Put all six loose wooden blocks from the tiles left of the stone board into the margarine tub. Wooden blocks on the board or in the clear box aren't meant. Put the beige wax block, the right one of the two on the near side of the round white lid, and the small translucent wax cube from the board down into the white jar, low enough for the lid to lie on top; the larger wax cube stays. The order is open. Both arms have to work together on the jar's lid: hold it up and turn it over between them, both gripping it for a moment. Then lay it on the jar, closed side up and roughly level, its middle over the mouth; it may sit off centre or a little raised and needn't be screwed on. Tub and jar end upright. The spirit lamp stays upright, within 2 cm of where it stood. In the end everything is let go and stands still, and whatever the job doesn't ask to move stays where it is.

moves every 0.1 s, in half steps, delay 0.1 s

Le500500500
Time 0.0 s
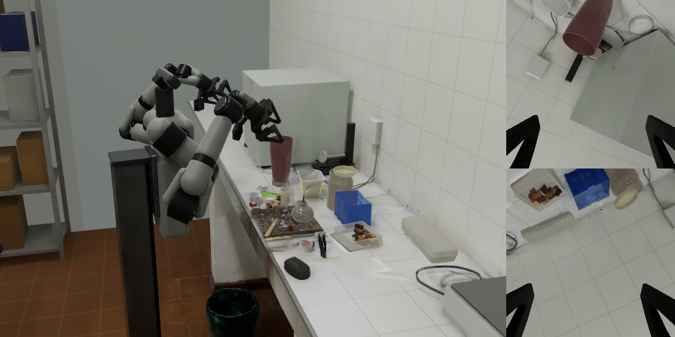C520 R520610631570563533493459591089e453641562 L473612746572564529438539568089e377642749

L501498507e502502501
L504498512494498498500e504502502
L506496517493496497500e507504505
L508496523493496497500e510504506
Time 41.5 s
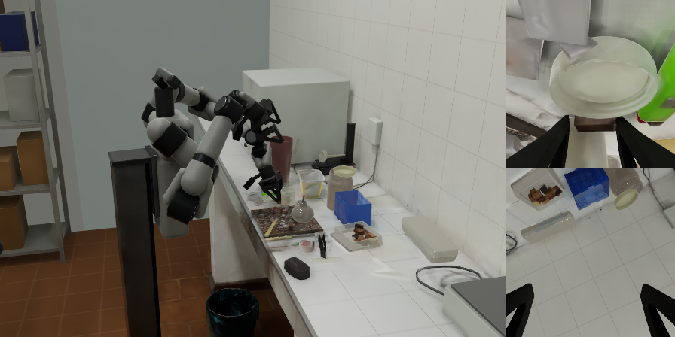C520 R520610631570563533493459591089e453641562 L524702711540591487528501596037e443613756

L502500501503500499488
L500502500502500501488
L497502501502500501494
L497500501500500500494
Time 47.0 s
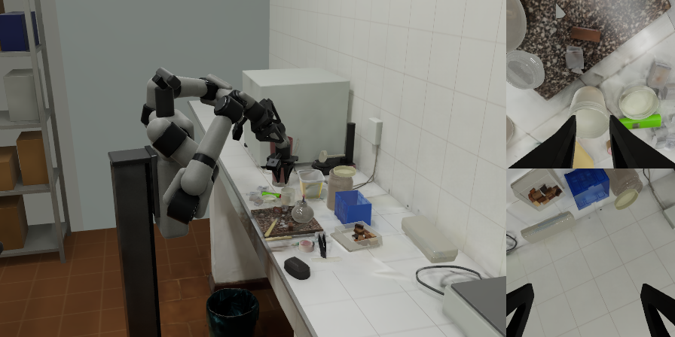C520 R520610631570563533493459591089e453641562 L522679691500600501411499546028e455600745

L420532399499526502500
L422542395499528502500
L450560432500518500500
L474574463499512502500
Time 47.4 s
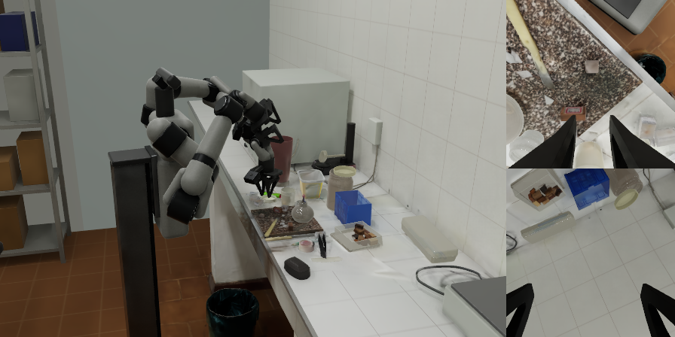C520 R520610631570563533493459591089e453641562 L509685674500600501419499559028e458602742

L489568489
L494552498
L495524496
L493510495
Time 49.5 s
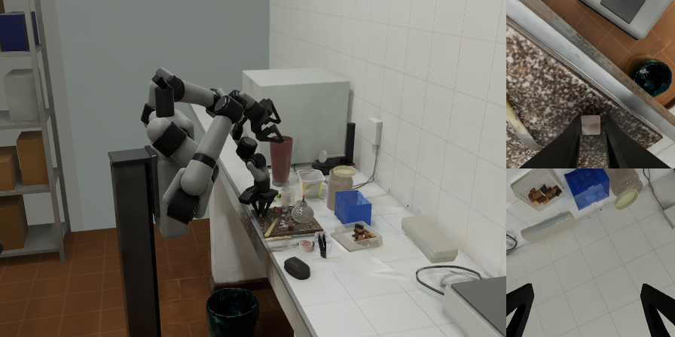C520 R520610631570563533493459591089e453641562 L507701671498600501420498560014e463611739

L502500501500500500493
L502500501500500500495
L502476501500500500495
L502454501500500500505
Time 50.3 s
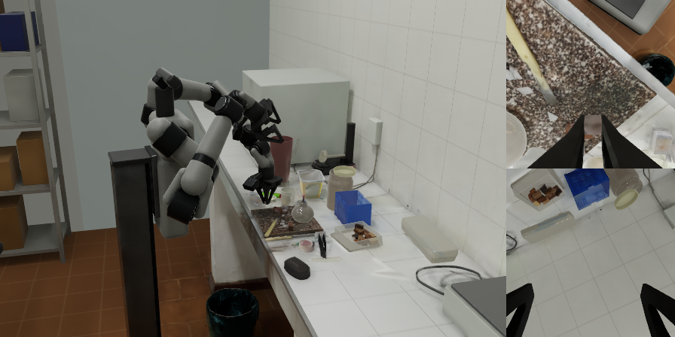C520 R520610631570563533493459591089e453641562 L512688675501600499421501562014e459605742

L561460605
L563468605
L558482597
L552494590
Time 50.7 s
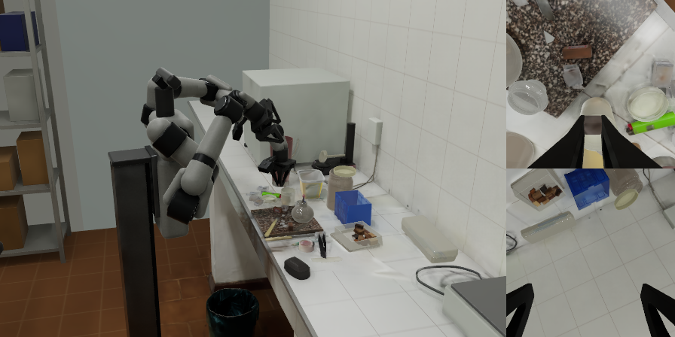C520 R520610631570563533493459591089e453641562 L526679694501600500421501561014e454601746

L531524562
L519544538
L504544512
L497536497
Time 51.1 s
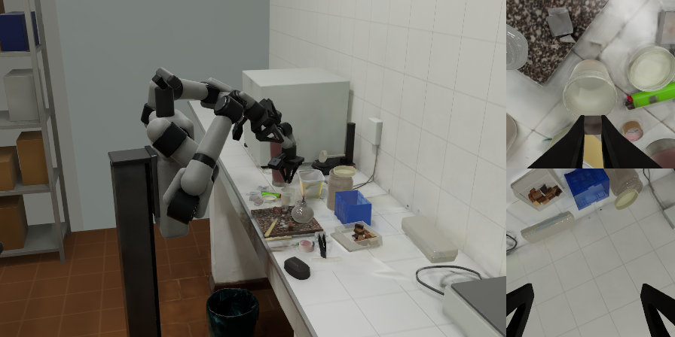C520 R520610631570563533493459591089e453641562 L532683706499600501420499560014e455605747

L499518493
L499506497
hold
hold
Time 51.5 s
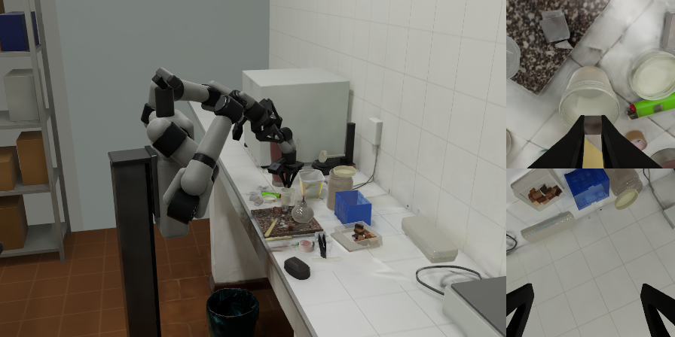C520 R520610631570563533493459591089e453641562 L532686706499600501420499560014e456607747

hold
L503512499
L504526495
L500536494
L497538492
L500524496500500500514
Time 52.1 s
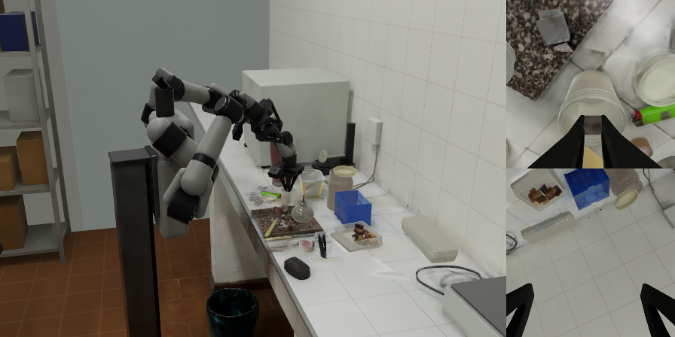C520 R520610631570563533493459591089e453641562 L532692705499600501420499561014e457609747

L501512498
L501504498
L502502501500498500491
L500502500500498500495
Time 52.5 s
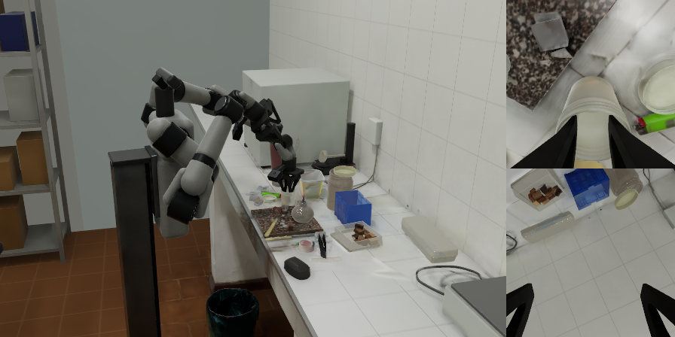C520 R520610631570563533493459591089e453641562 L532693705499600501421499561024e457611746

L500502500500498500494
hold
hold
hold
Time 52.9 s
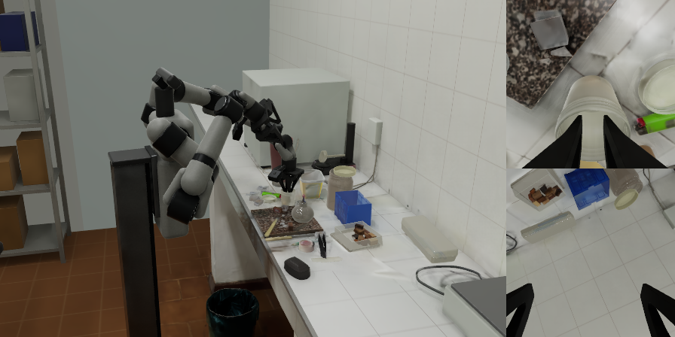C520 R520610631570563533493459591089e453641562 L532693705499600501420499560017e457611746

hold
L501492498500500500495
L501486498500500500495
L500468500
L499454502
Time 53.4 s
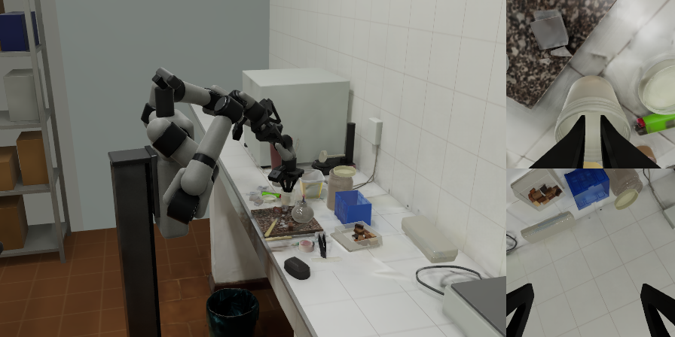C520 R520610631570563533493459591089e453641562 L532693704499600501420499561012e456609747

L478434500503500499500
L453426509505496498500
L410452509508496497519
L381486512510494497519
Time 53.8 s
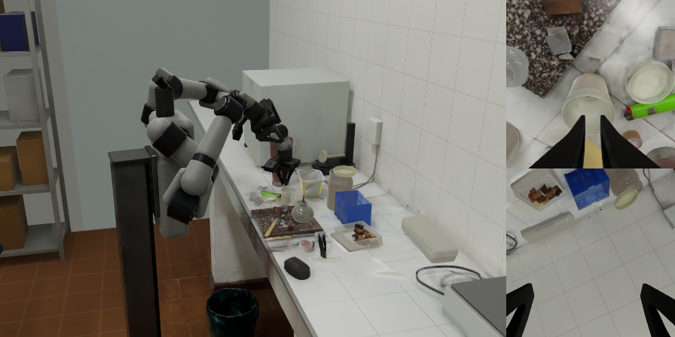C520 R520610631570563533493459591089e453641562 L527682703502600502420500560016e452603749

L381530512508492497512
L403550515509492495500
L451562515506494496500
L487566510
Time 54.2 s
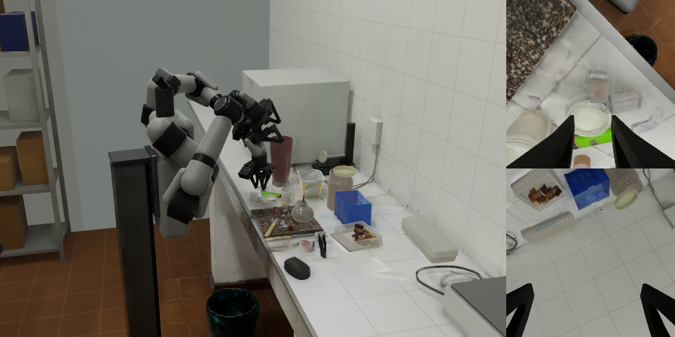C520 R520610631570563533493459591089e453641562 L502691704501600507418497557031e441599753

L509554510
L500544504
L500520500
L504506502
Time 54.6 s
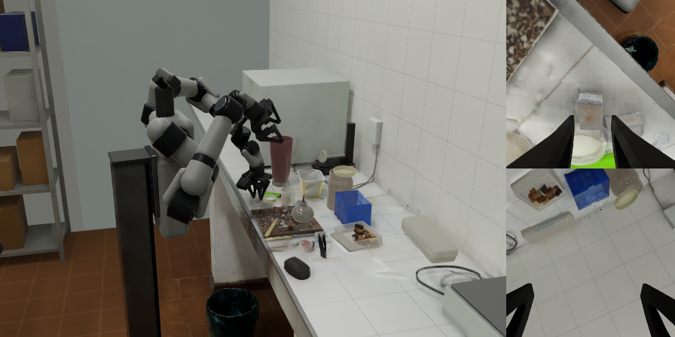C520 R520610631570563533493459591089e453641562 L504699705502600507417498556031e442603754

hold
hold
L503500503
L503500503
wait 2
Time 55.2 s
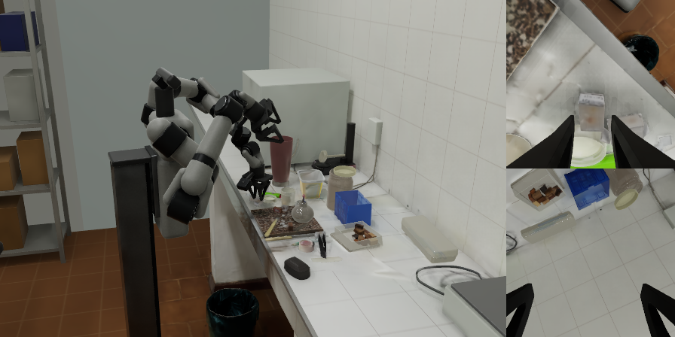C520 R520610631570563533493459591089e453641562 L504699705503600508417498556031e443604754

hold
L502502501
L503508503501500498500
L501516503
L499522502
L498516499500500500495
L500508500500500500495
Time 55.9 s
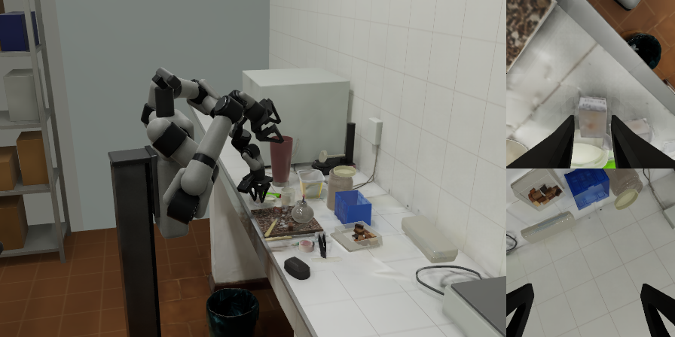C520 R520610631570563533493459591089e453641562 L505702706504600508417499556030e443605754

L500502500500500500490
L500500500500500500490
L500500500500500500490
L498500499500500500490
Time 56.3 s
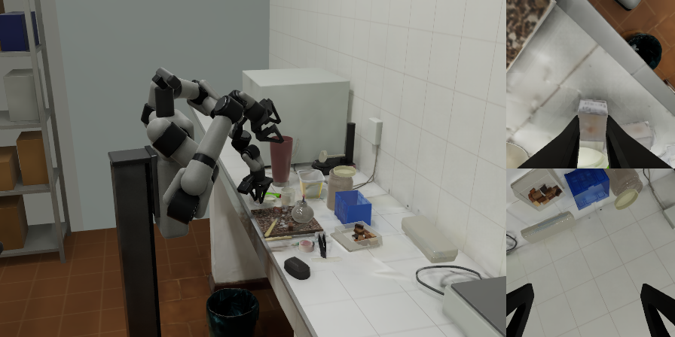C520 R520610631570563533493459591089e453641562 L505703706504600508417499556021e444605754

L498500499500500500495
L502478496500500500495
L503456493500500500495
L523424490498500504505
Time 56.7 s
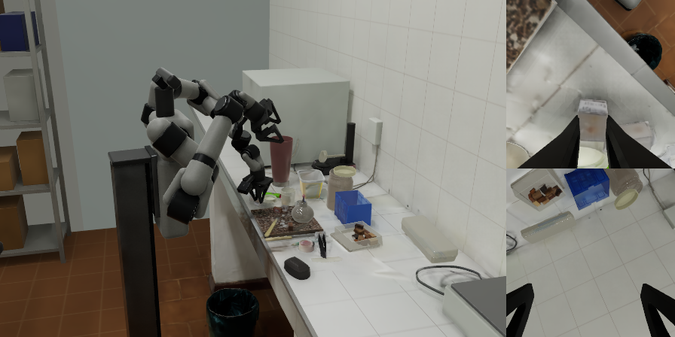C520 R520610631570563533493459591089e453641562 L505701705505600508417500556021e444605753

L543404494496500505500
L571408501494500504500
L581424507495500507500
L589444508495500507500
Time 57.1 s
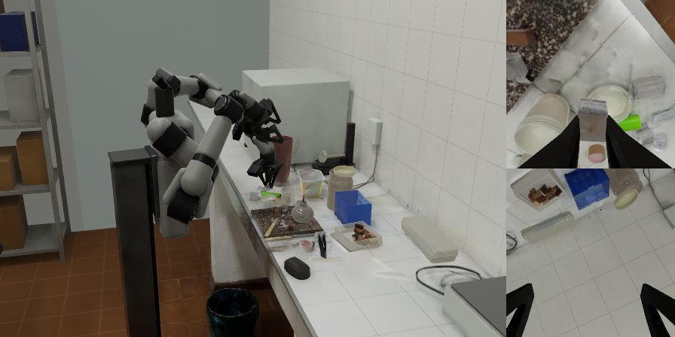C520 R520610631570563533493459591089e453641562 L517684705504600505417501556021e445600752

L586460496494502509500
L555504497495502507500
L528538494495502507500
L505548493498504506500
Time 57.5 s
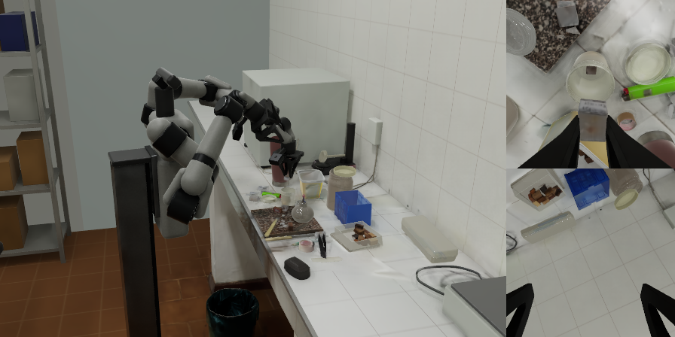C520 R520610631570563533493459591089e453641562 L533679706501600501417500555021e454603748

L499540497
L498518495
L502504496
hold
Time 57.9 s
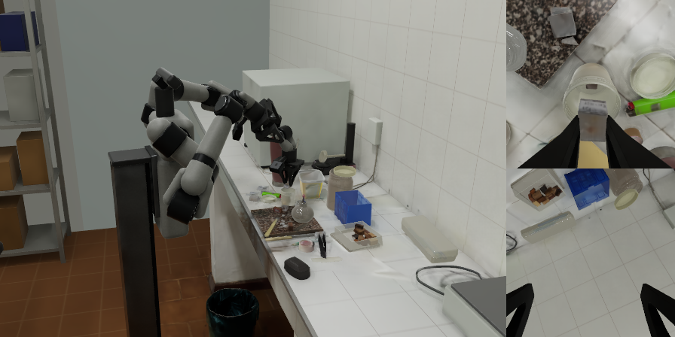C520 R520610631570563533493459591089e453641562 L533684705499600501417499556021e455607747

hold
L499512497
L500526496
L497538497
L496540498
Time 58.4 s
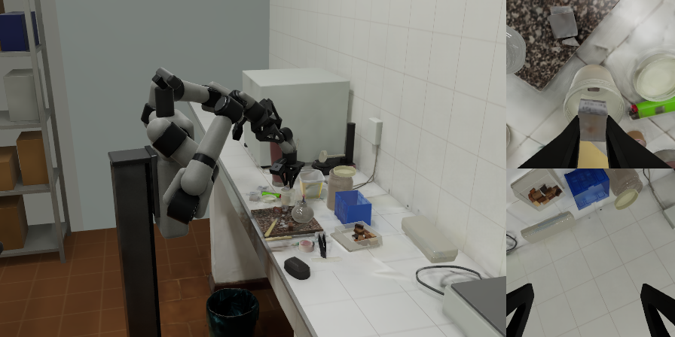C520 R520610631570563533493459591089e453641562 L533688705500600501417499556021e456608747

L498526499499498502514
L498512499
hold
L500502500500500500491
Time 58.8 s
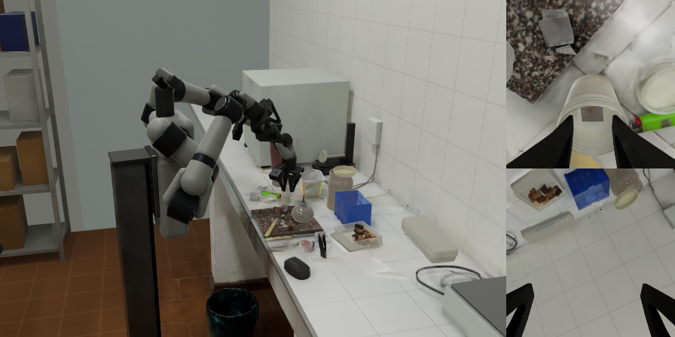C520 R520610631570563533493459591089e453641562 L532692705499600501417499556032e457611747

L500502500500500500495
L500502500500500500494
hold
hold
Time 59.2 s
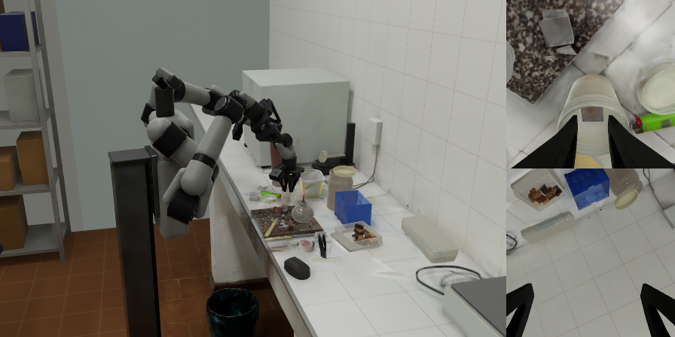C520 R520610631570563533493459591089e453641562 L532692705499600501417499556025e457611747

hold
hold
L500492500500500500495
L500486500500500500495
L500468500
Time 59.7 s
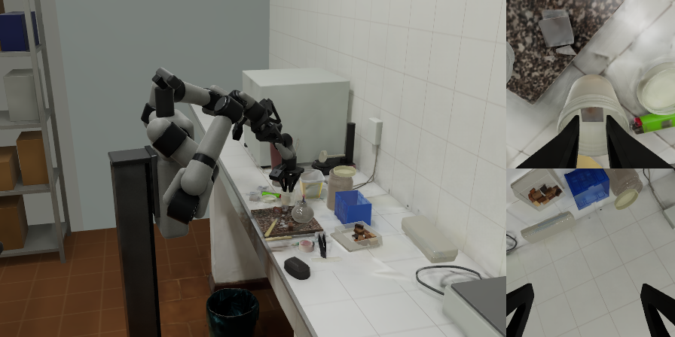C520 R520610631570563533493459591089e453641562 L532692705499600501417499556021e457610747

L499452502
L480438501510506491500
L459436509521510485500
L425470515534516475540
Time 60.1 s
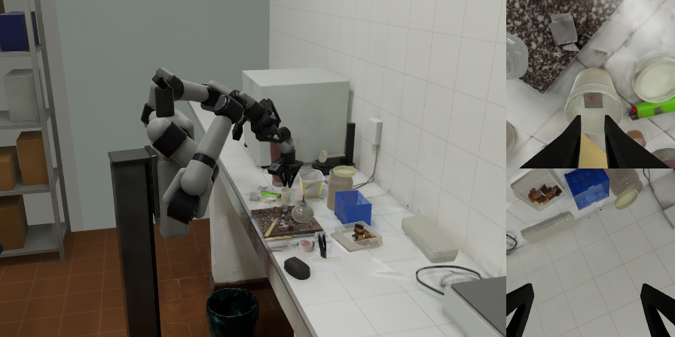C520 R520610631570563533493459591089e453641562 L530684704503600504419500559019e454605748

L410502526540516465540
L407530527540518465539
L426540528538518466519
L476542527525512476508
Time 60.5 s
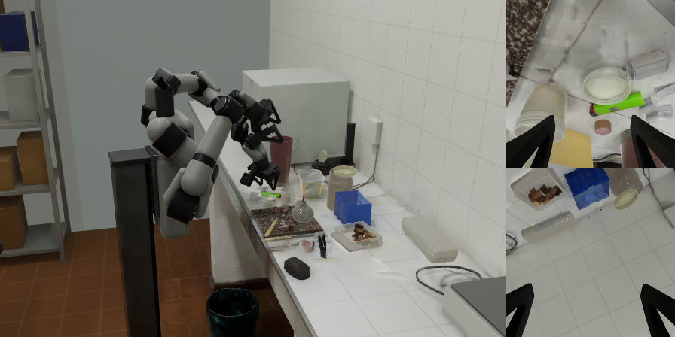C520 R520610631570563533493459591089e453641562 L512688708525592529427499568066e445597750

L508548523512506487500
L530536516503502493500
L513536512
L503520503
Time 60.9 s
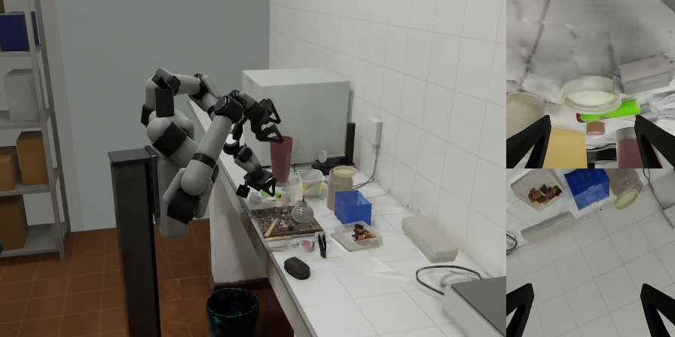C520 R520610631570563533493459591089e453641562 L512697713535587536429499571070e446599749

L503506499
hold
hold
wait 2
L504504502500498500500
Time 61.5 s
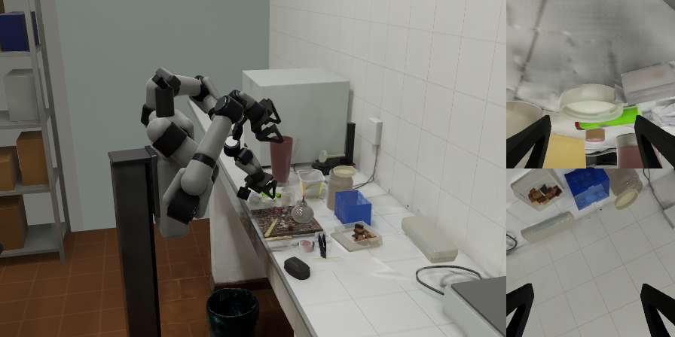C520 R520610631570563533493459591089e453641562 L513698713534587536429499571070e447601749

L506510502500496500500
L508520507
L511526511
L511518509501498498495
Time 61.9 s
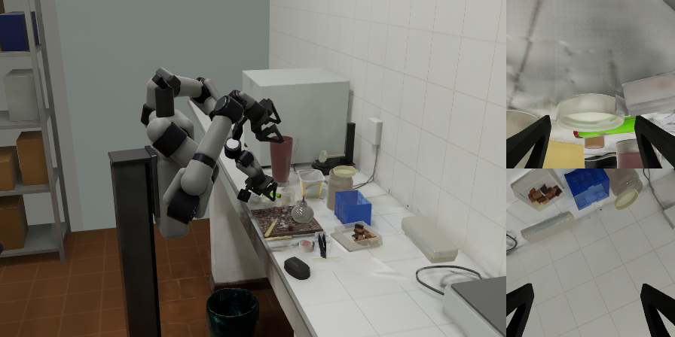C520 R520610631570563533493459591089e453641562 L514702715533587536429498570070e448603749

L506508502501498498495
L503500497500500500490
L502498501500498500490
L501498503500498500490
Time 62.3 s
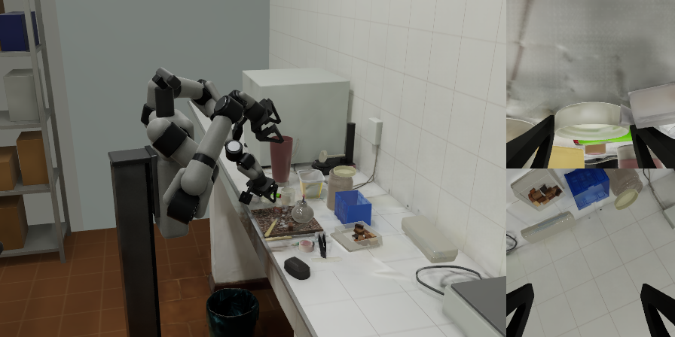C520 R520610631570563533493459591089e453641562 L514703715534587537429498570061e449604749

L501498503500498500490
L499498502500498500495
L500476500496498498495
L500454496494498498495
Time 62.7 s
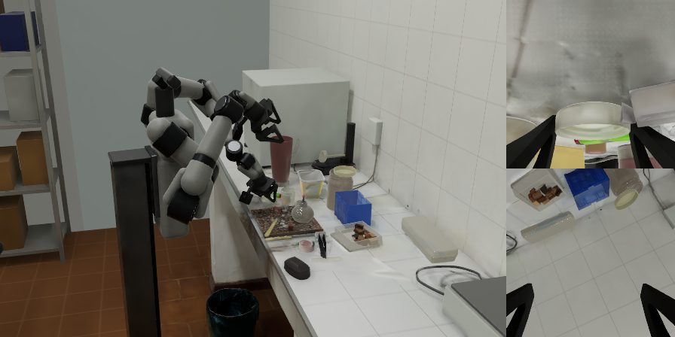C520 R520610631570563533493459591089e453641562 L515703715534587536429499570059e448604750

L501438492474500489505
L500436494456498482500
L498440499447496481500
L502442496445496482500
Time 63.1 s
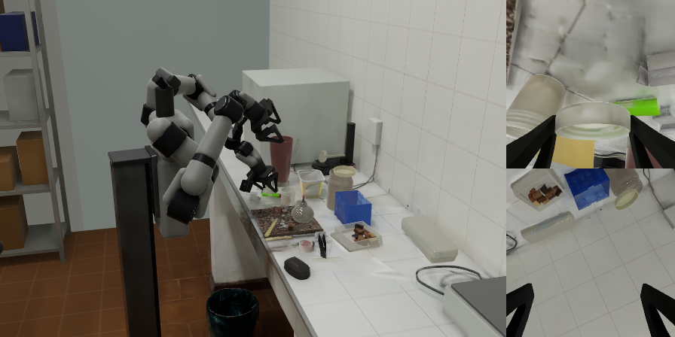C520 R520610631570563533493459591089e453641562 L516691711542589517430520568059e438600754

L503446482443498481500
L506450479443496481500
L509454471443496481500
L514458465443498481500
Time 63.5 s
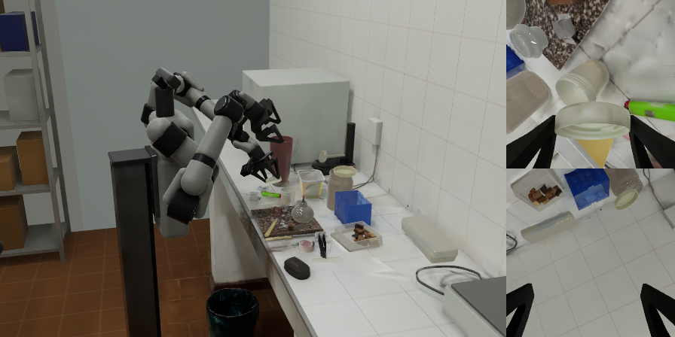C520 R520610631570563533493459591089e453641562 L519679707555582483435555553059e425599759

L516460461443500481500
L520460461443498481500
L520458471443496481500
L518456477442498483500
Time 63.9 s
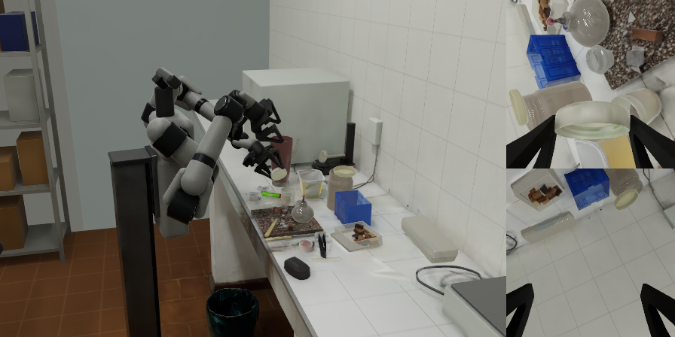C520 R520610631570563533493459591089e453641562 L523669698566560454445580525059e422604761

L510456487450498484500
L505460493456498486500
L501466498465498490500
L502474505473498491500
